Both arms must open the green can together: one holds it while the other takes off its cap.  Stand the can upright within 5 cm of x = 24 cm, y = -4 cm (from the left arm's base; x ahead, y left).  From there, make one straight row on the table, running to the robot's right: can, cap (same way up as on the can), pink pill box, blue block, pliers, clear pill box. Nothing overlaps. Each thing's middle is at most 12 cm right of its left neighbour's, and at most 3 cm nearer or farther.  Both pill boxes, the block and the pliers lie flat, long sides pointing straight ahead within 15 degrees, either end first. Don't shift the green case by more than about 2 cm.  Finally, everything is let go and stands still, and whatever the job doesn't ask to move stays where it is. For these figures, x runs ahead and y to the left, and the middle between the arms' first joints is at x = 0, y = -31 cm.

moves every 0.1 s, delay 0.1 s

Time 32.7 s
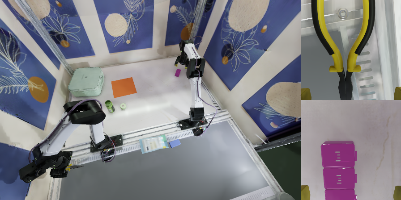C555 R571688470507599515593499463067 L386690268480598502491496600067

R485502487495500503500 L497497499
R488504489495500503500 L497497499
R488507489495499502500 L498497498
R487507490496499502500 L498497498
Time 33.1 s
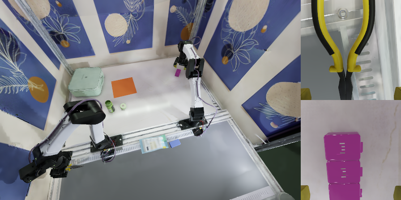C555 R570689468507599512593498463067 L386690268480598502491496600067

R487506490496499502500 L498497498
R488503492498499502500 L497497499
R489497496 L497497499
R490496496 L497497498
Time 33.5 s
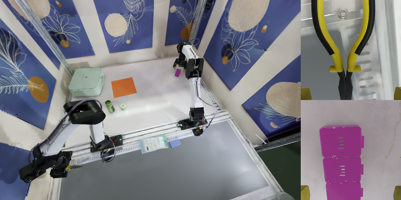C555 R569692466507599509593497463067 L386690268480598502491496600067

R490491498501499503500 L498497498
R490491497500499503500 L498497498
R490490497500499503500 L498497498
R490490497501499503500 L498497498
R490490498501499503500 L498497499
R490491498501499503500 L497497499
R490490497 L497497499
R490490497 L498497498
R490491497 L498497498
R491490497 L498497498
R491491497 L498497499
R491491497 L498497498
R491491497 L498497498
R491490497 L498497498
R491491497 L497497499
R491490497 L497497499
R491490498 L498497499
R490491498 L499498499
R490490498 L498498499
R491490498 L498498499
R491490498 L498498499
R491493500501498502500 L497500498
R491496501501498502500 L496502496
R491497501501498502500 L495504496
R492500502501498503500 L494505496
